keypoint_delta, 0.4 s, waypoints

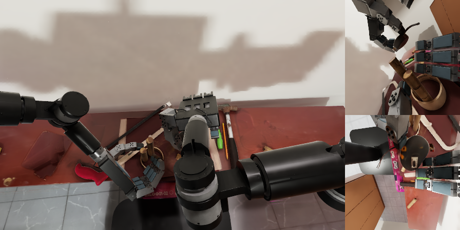R 86 549 213, 17 80 -57, -74 -28 -61, 46, tips -106 -55 138, -128 -134 132, -86 -132 129, -60 -148 126. L -51 652 210, 67 1 74, 74 0 -67, 44, tips -113 64 132, -110 115 135, -85 132 132, -62 152 126. Base. Camera 734, 5 87 49, 100 -6 0

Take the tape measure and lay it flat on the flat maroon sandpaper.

R494493498495499500503501504t499500500i500500501m500500500r500500500 L500501501497498503504497496t500500500i500500500m500500500r500500500 B500500500
